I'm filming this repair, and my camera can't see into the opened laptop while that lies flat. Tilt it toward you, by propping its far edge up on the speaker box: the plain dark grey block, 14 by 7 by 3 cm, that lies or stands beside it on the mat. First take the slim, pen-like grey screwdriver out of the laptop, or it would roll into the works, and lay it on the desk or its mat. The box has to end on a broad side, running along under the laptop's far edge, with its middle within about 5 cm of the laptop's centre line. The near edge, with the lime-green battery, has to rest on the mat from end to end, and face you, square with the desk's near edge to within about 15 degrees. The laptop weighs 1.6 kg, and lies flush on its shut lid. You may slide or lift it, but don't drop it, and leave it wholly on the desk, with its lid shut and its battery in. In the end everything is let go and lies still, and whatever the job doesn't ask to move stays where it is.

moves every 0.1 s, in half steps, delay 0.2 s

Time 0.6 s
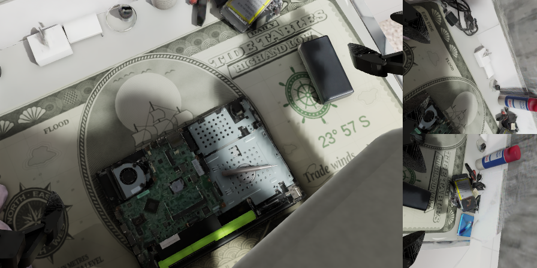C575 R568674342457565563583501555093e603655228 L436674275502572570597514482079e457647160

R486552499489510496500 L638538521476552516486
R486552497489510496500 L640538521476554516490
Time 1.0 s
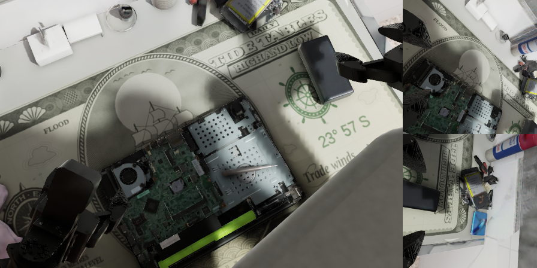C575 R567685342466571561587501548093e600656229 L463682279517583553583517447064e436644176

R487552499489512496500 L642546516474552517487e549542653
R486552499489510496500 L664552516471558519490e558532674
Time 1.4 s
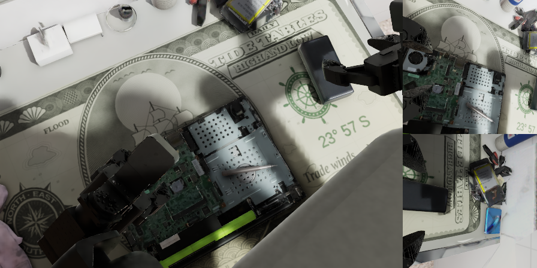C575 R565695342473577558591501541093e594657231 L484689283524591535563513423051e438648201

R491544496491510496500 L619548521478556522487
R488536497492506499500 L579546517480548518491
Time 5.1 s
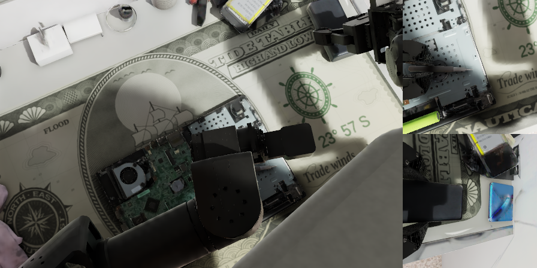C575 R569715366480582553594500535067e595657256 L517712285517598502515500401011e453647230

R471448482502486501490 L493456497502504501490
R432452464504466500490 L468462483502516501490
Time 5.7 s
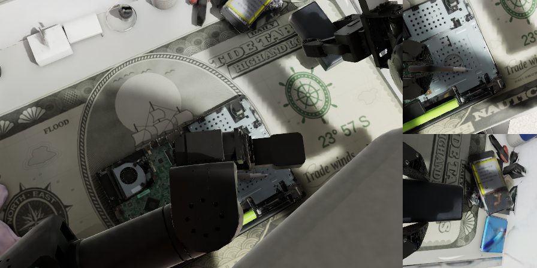C575 R552705354464582544579501562067e606654257 L507704279518598500499500400011e438641227

R373486434502434501490 L389496445502542501490
R368490441503434499490 L391498439500542500490
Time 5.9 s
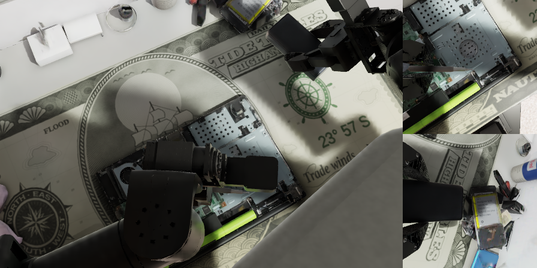C575 R541704346455582535563501578067e612651260 L496704273517598497482500402011e427636219

R369496446503436499490 L388498440499540502490
R366498447502436501490 L385498443501540503490
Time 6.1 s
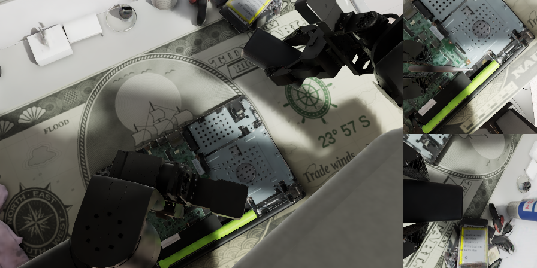C575 R528704340449582524543501590067e613648267 L486704267517598494467500406010e418629210

R368498447502436501490 L387498444502542501490
R369498450502436501490 L385500443499540502490
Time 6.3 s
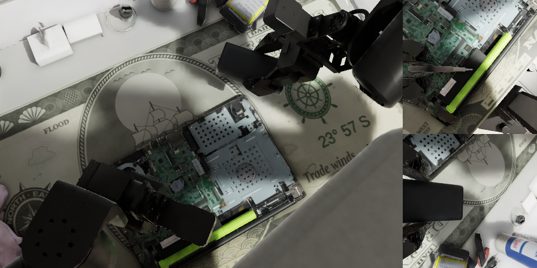C575 R515704334444582512522501598067e611645275 L476704261516598492452501412010e412620202

R370498453503436499490 L385500443499540504490
R374500454504440500490 L406512454499540502490
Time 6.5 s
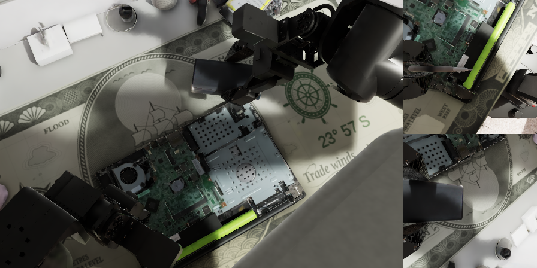C575 R502704328443582499499501600067e605642284 L465704255515598490439501421010e408613195

R378502456504442501490e393484548 L426524464501540503490
R412520467502458501490 L459538479499538502490
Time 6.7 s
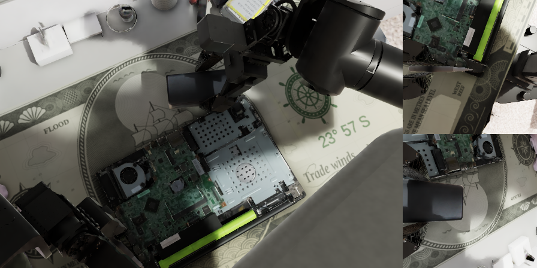C575 R489704323444582487478501598067e596641290 L455705250513598488428501431010e406608191

R441536481500474500490 L478544489499534502490
R476544495501488498490 L498538499500524500490
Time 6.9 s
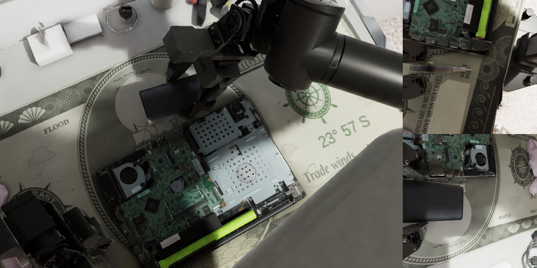C575 R479706318447582478462500592067e588640293 L449709247510599486419500442010e406608191

R489540500 L501530498498514499490e508526512
R495526502 L502520501498506499490e507520505
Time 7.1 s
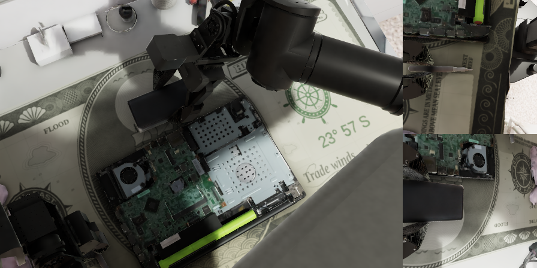C575 R477711318449582475457501590067e583640294 L449713247508599485414500449010e406609193

R496514499 L502512501
R493502497501498503514 L502504501500500500516
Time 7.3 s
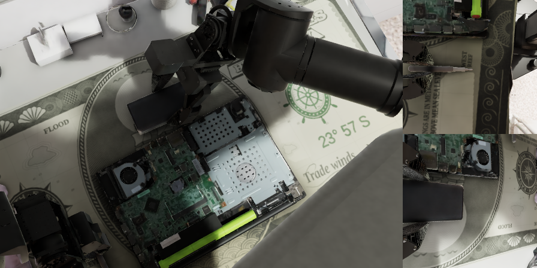C575 R477714318449582476457501590067e582640293 L449715247508598484413500451010e407611194

R494500498499500502513 L502500501501502498516
R496498499500500500511 L502500501503502499514
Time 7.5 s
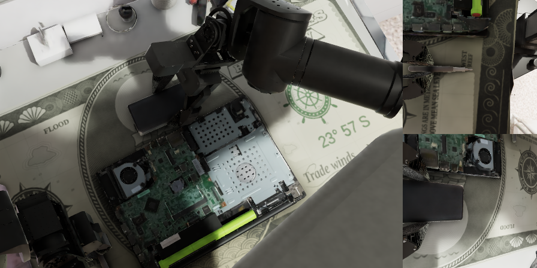C575 R476715318449582476457500590067e582640293 L449716247508598484413500451011e407612194

R496498499500500500505 L499500502502500501506
R496496499
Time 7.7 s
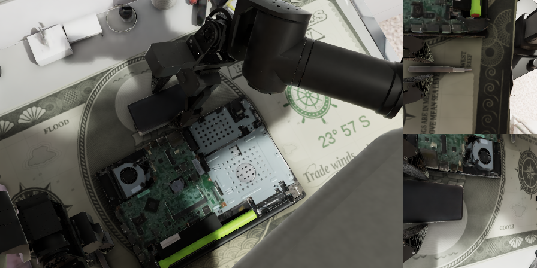C575 R476715318449582475457501590078e582640293 L449716247509598485412500452023e407612194

R496496499
hold
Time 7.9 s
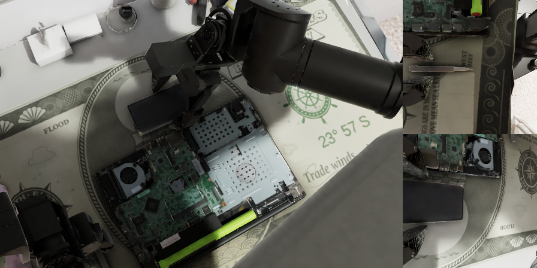C575 R476715318449582475457500590078e582640293 L449716247508599485413500452025e407612194

hold
R500488500 L502494501
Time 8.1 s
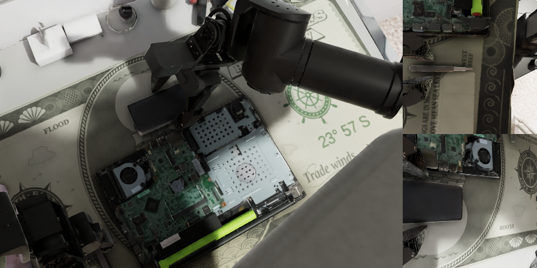C575 R476715318448582475457500590078e582640293 L449716247508599485412500452025e407612194

R502478501 L502490501
R511456504502496501500 L498478499
R519440506505494504500 L496468500
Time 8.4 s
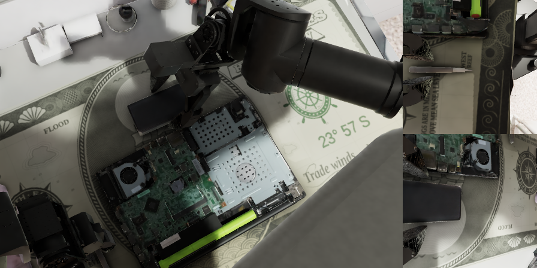C575 R476713317449582475457500590078e582640294 L450715247509598485412501452025e407611194

R543446506515480510500 L496460509503500499500
R565464498524466516500 L498456516506500496500
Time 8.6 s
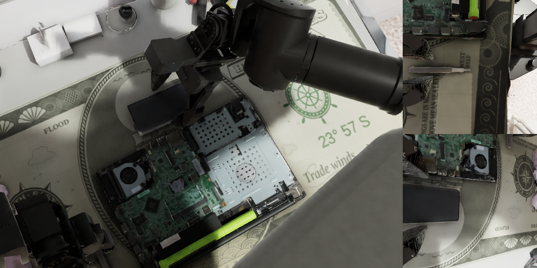C575 R478707318448582475455498589078e586638295 L450712246509598485412500452025e407610193

R594486492531454519493 L500458532511498487506
R602496487534448522493 L502464544516498483506
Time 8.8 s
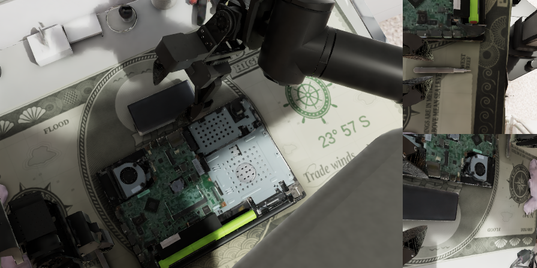C575 R483702318446581476444488582078e594636295 L450708248511598486412503452025e406608192

R610502488537446521490 L497472561522496477510
R610502490537446521494 L499476573529494471508
